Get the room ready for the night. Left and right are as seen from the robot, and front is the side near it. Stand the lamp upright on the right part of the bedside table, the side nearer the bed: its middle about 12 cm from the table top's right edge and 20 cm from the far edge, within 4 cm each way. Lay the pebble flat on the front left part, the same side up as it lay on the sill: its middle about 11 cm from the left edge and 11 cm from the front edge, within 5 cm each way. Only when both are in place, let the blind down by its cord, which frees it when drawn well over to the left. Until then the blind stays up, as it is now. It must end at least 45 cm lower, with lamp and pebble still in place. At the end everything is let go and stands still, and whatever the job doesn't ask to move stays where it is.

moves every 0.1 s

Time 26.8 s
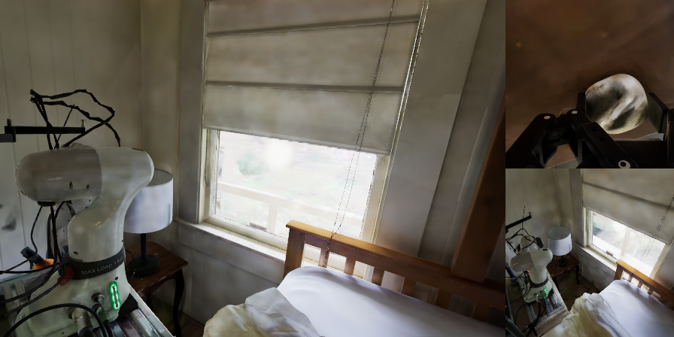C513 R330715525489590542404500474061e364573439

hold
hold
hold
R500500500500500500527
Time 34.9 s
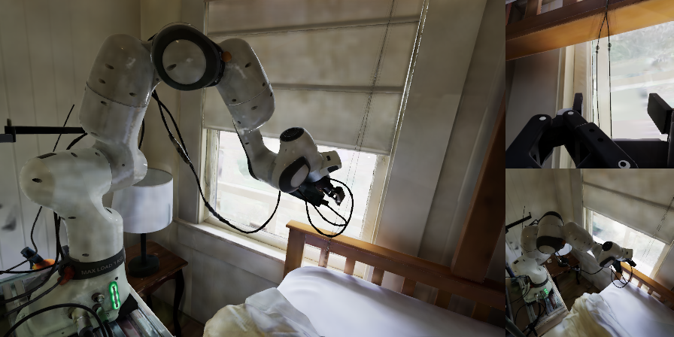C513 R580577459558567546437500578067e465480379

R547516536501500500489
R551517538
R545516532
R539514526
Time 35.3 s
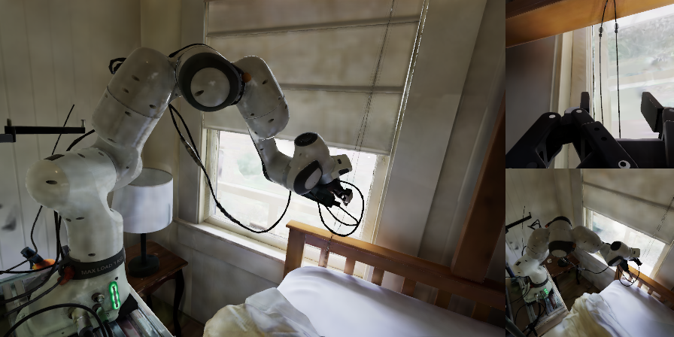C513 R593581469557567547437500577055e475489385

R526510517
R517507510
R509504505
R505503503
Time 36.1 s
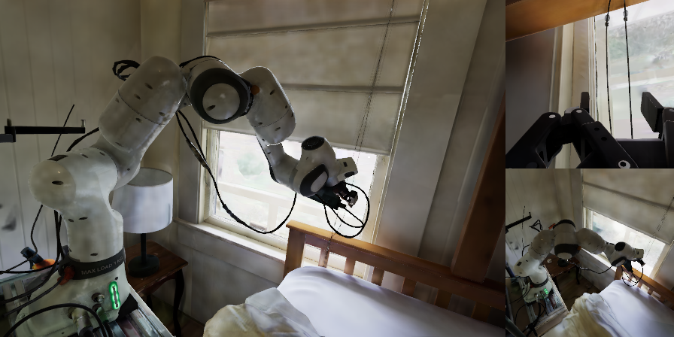C513 R598583472558567547437499578055e479493388

hold
hold
hold
hold
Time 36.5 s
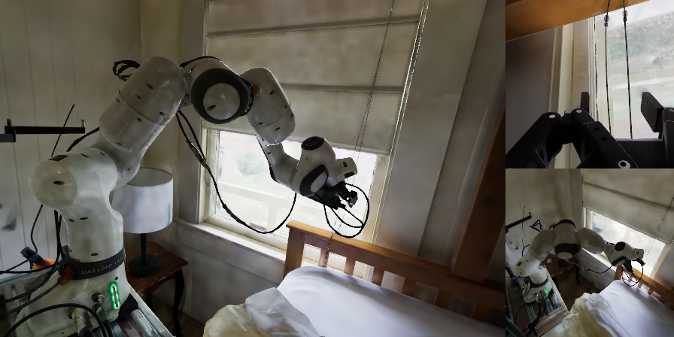C513 R598583472558567547437499578055e479493389

hold
hold
hold
R500500500500500500460
R500500500500500500460
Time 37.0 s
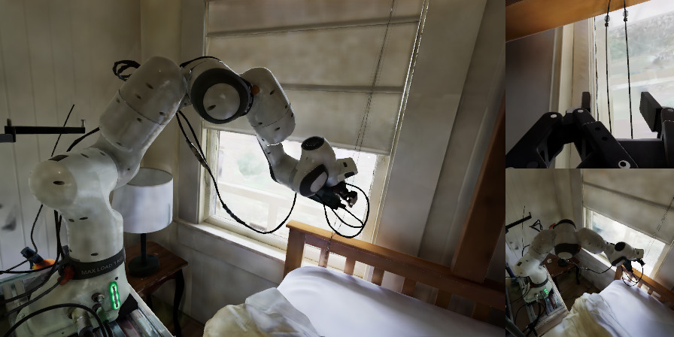C513 R598583472558567547438499578048e479493389

R500500500500500500460
R500500500500500500460
R500500500500500500467
R500500500500500500476
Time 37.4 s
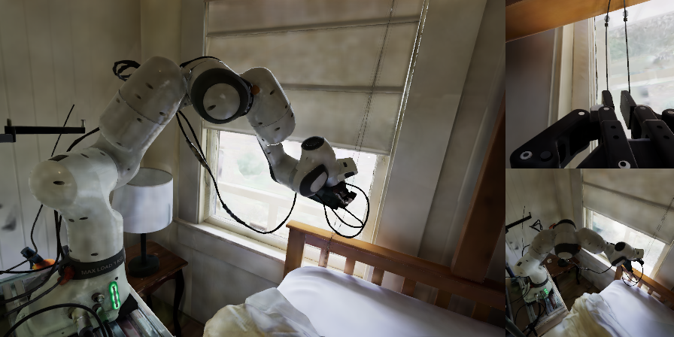C513 R598583472558567547438499578010e479493389

R500500500500500500486
R500500500500500500495
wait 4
R500499500
R500500500
R494499503
R487499506500500501496
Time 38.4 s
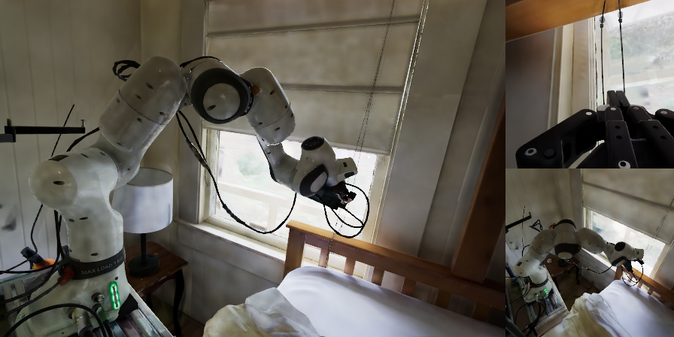C513 R598583472558567547437499578005e479493389

R473498513501500503496
R460497519502500505496
R443495525503501507496
R430492528504501508496
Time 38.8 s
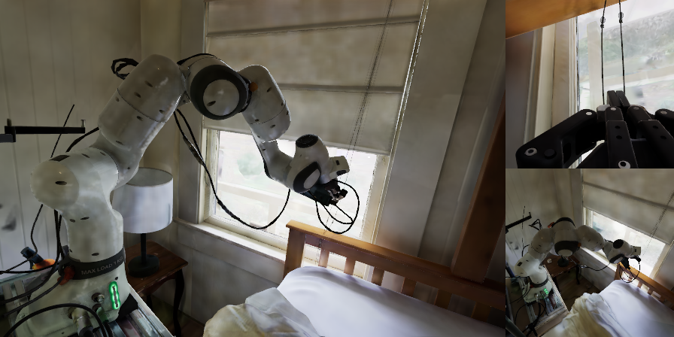C513 R592583478555568549437496577004e477492391

R422489529504501509496
R419487527504502509496
R420484524504502509496
R422483523504502508496
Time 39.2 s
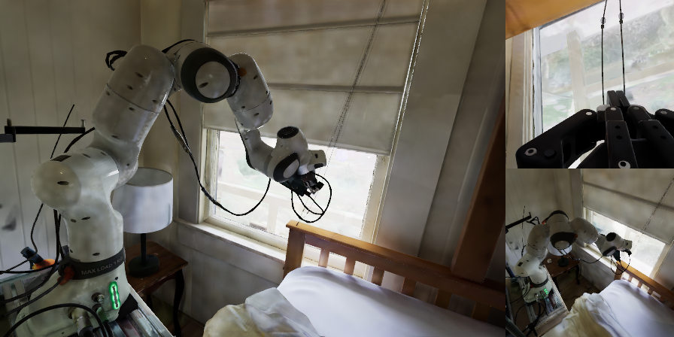C513 R569580493547571553437485576004e468483394

R423480522504503508496
R425479521504503508496
R426476520503503508496
R428475519503503508496
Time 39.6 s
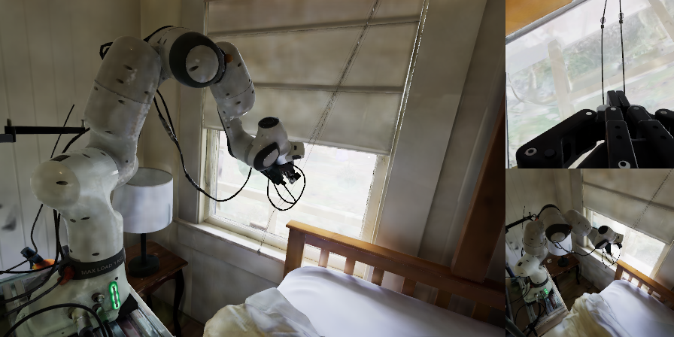C513 R548574505540571558438475574004e459477396

R431473517503503508496
R433472517502503508496
R435470516502503507496
R438469517501504507496
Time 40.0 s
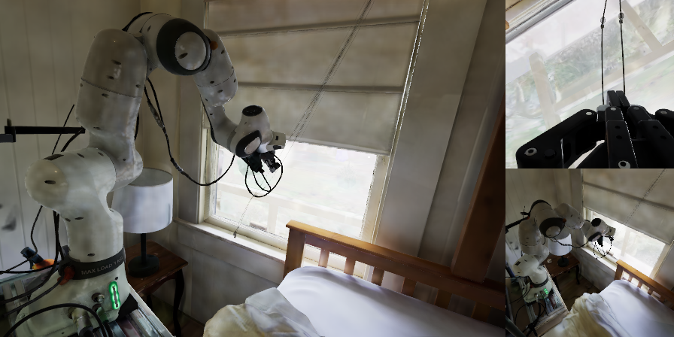C513 R527566515532571562441464572004e450472395

R445471514501504505496
R454473511500504504496
R468479505499504502496
R479485502499504501496
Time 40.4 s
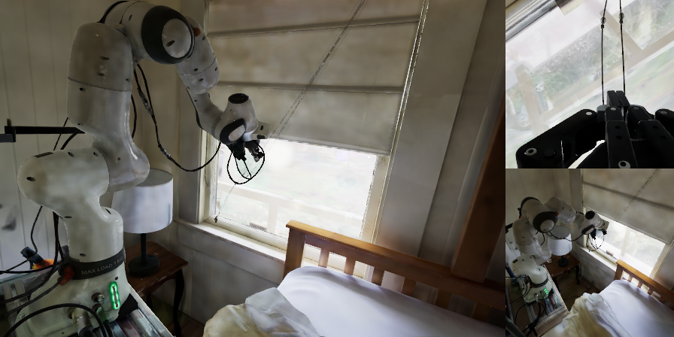C513 R511558522527572565443458570004e441468394

R493492497498505499496
R502496495498505499496
R507499495498505498496e490498504
R509500495499505498496e493499504
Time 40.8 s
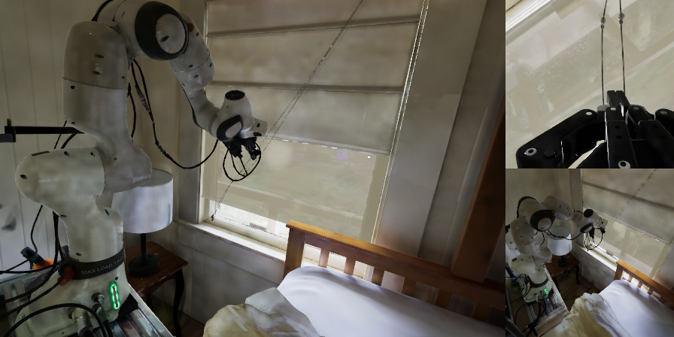C513 R508557522526572564444458571004e438467394

R508499496499504498496
R508499497499504498496
R507498497499503498496
R506498499499503498496
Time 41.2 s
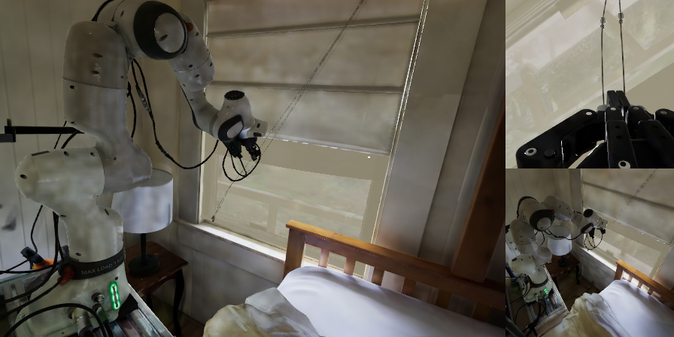C513 R509557521528573562445459573004e438467394

R505497500
R503496501
R503496501
R502495502
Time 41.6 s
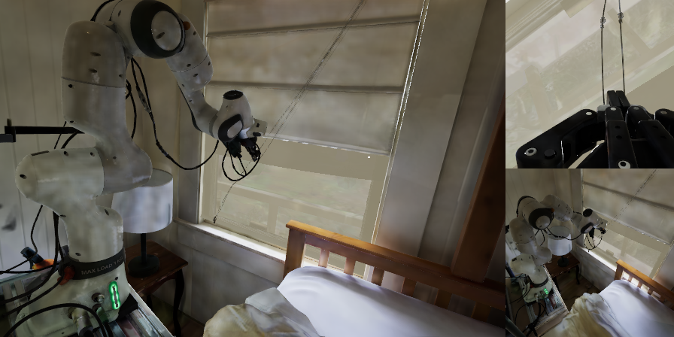C513 R510558521530573561446460574004e436467395

R502495502
R502495502
R502495502
R509499498501499499496
R516503494501499498496
R530511487500499496496
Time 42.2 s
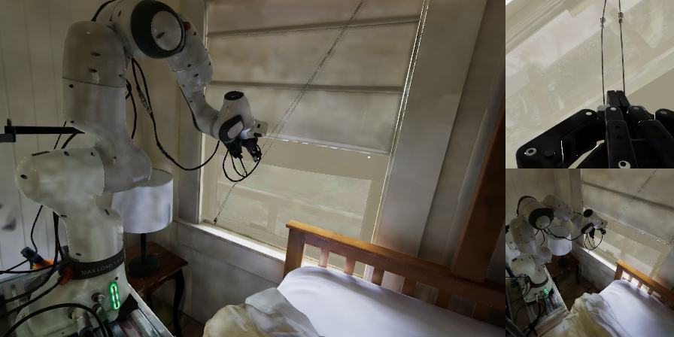C513 R512559519531574560447461575004e437467395

R540516482499499494496
R553521477499498492496
R563525473499498490496
R571526471498497489496
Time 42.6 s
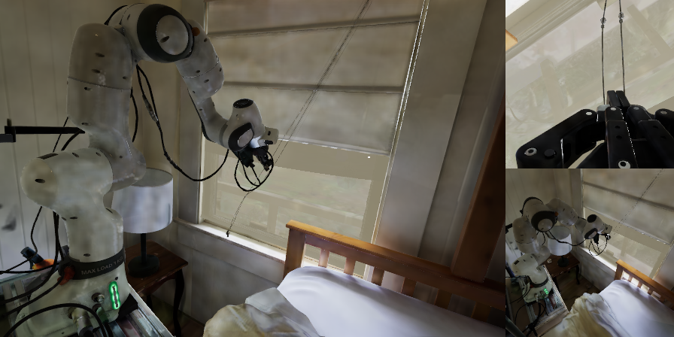C513 R526566509536575556445469577004e443469396

R575526471498497489496
R576524473498497489496
R577522474498497489496
R577519475498497488496
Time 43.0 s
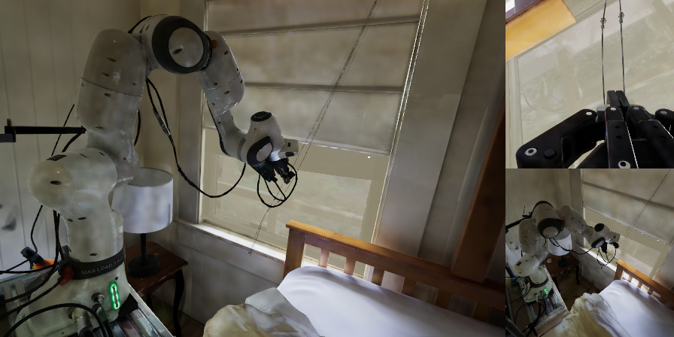C513 R547575496542574552443477579004e454473394

R577518476498496488496
R577515477498496487496
R577514478497496487496
R577512479497496487496
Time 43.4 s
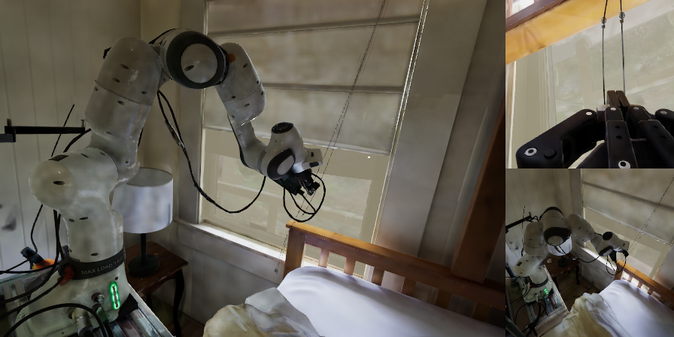C513 R570580482549573548442487580004e465480392

R577510481497495487496
R570508486497495488496
R564506490498495488496
R550504496498495490496
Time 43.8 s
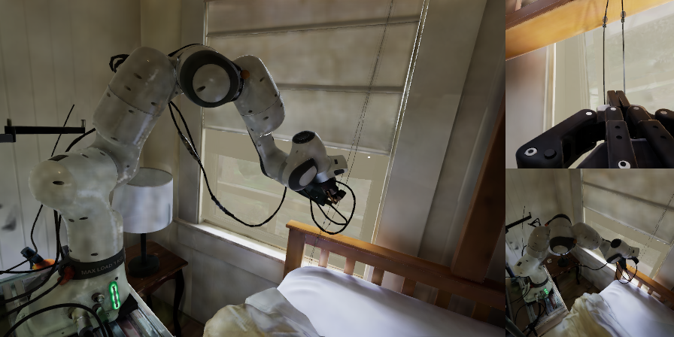C513 R591582470556570545441495581004e474487389

R538503502498495492496
R522503510499495494496
R510502516499495496496
R501502519499495497496
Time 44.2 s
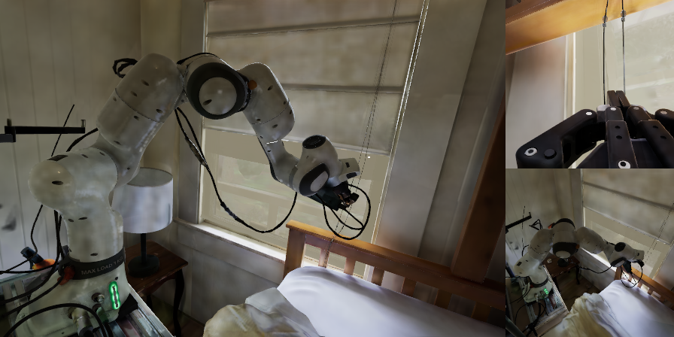C513 R599583467558568544441498581004e478492388

R497502520499495497496
R496502520499495497496
R495502520499494497496
R496502518499495498496
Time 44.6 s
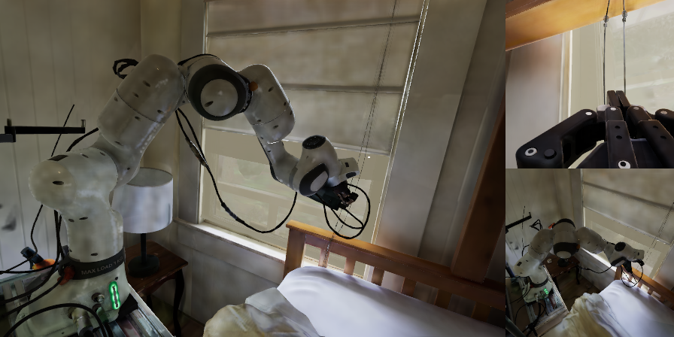C513 R598583469558568545440499580005e478492388

R498501513500496498496
R499501507
hold
hold
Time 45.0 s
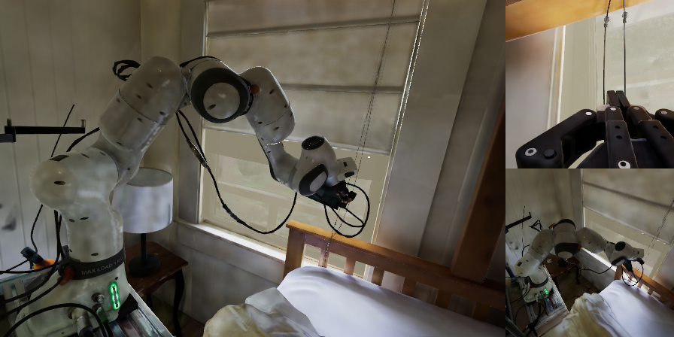C513 R598583472558567546437500578005e479493389

hold
hold
hold
R499500498
R500500498
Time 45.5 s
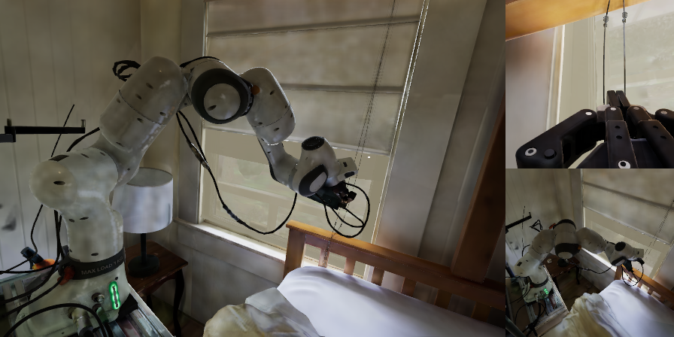C513 R598583472558567547437500578005e479493389

R499500498500501500540
R499500498500501500540
R498501499500501501540
R490519494497500505540
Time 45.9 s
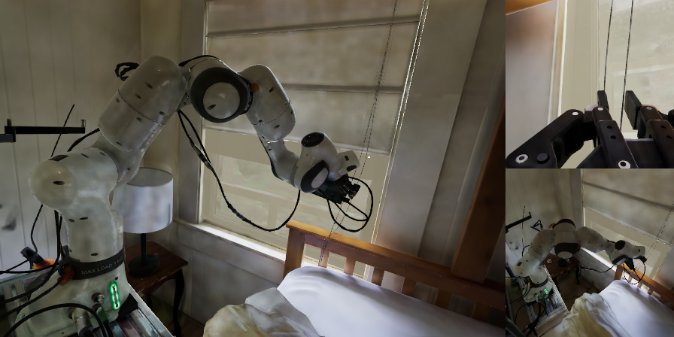C513 R601575474562562549437501578028e478493389

R481528487496500507540
R477528483496500507540
R469518475497501506540
R461506468497500504538
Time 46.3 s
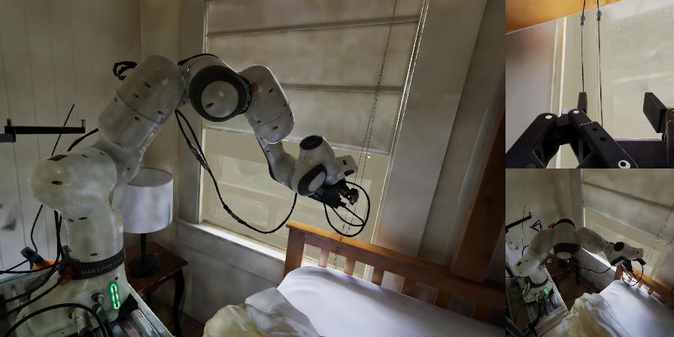C513 R597580471559565548437500578064e477491387

R449496459497500503529
R439492451497500503520
R440494453497500502511
R445497457497500502500
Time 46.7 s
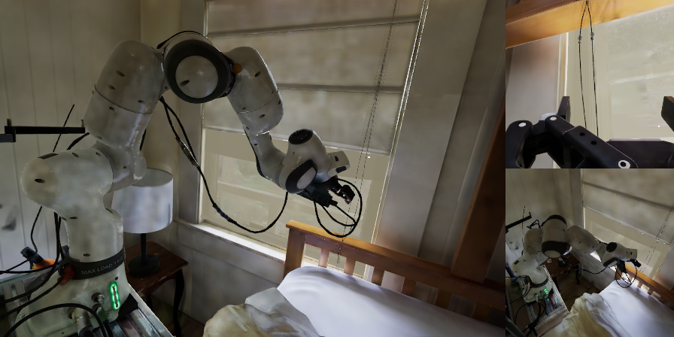C513 R587576462559565549437499578088e470484379

R459503470497501502500
R473505482498501502500
R483505491
R489503496
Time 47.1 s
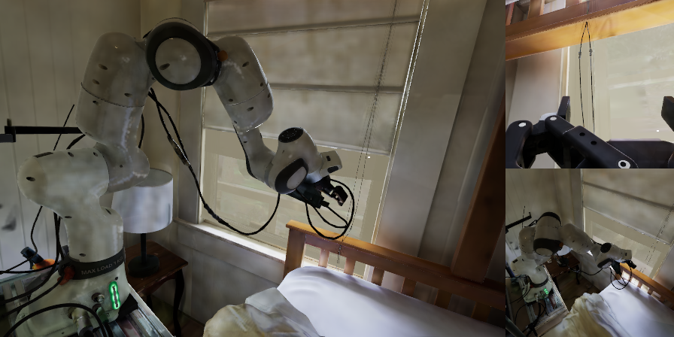C513 R578576456558566548436500577088e464480375

R493502496
R494501495
R496501495
R497500497
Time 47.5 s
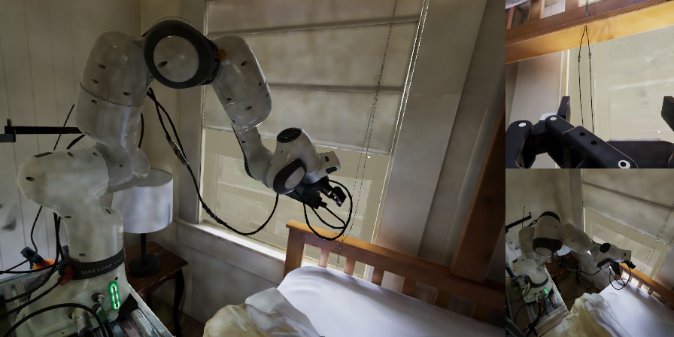C513 R577577455558567547437500578088e463479375

R498500498
hold
hold
hold
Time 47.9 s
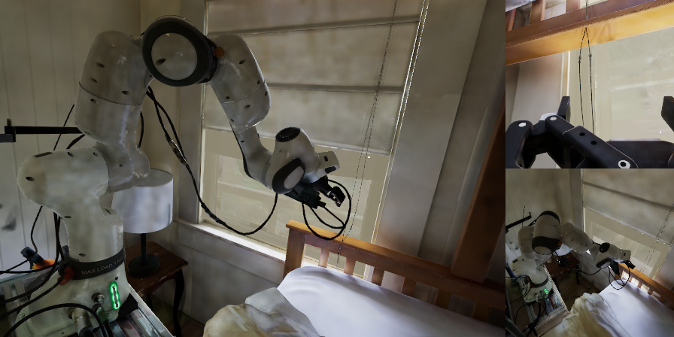C513 R576576454558567547438500578088e463478376

hold
hold
hold
hold
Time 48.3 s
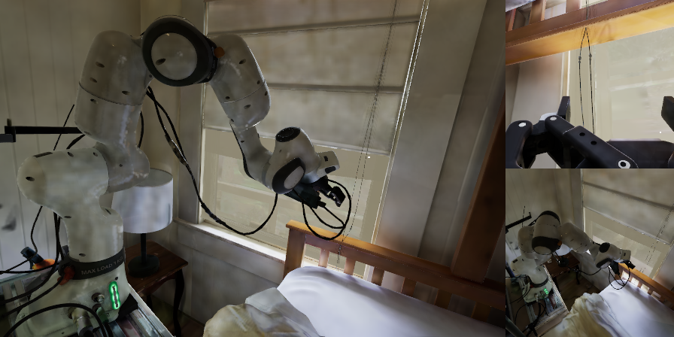C513 R576576454558567547438500578088e463478376

hold
hold
hold
hold
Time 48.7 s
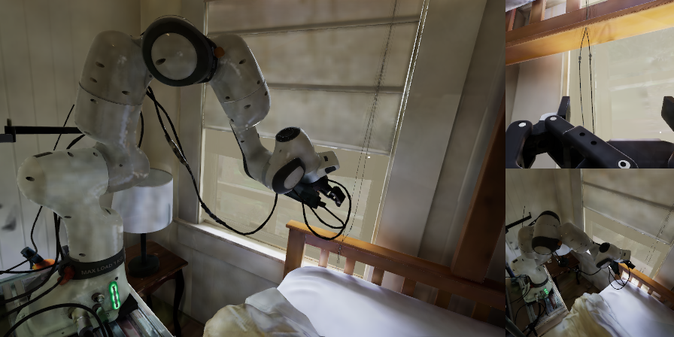C513 R576576454558567547438500578088e463478376

hold
hold
hold
hold
